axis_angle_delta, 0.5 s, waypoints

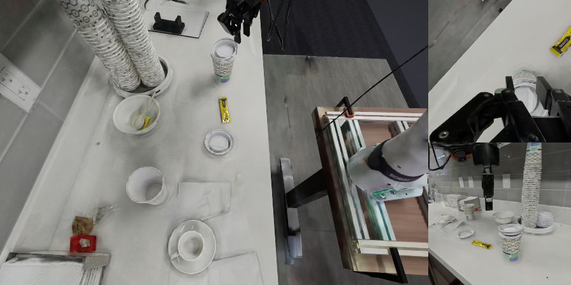R 450 -294 216, -15 -7 -99, 70 69 -16, 32. Camera 496 238 584, 3 -45 -89, -100 -6 -1

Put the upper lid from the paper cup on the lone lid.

position: 2.5 -7.0 -2.3; rotation: -0.50 0.11 -0.86 6.2; gripper: 3.2
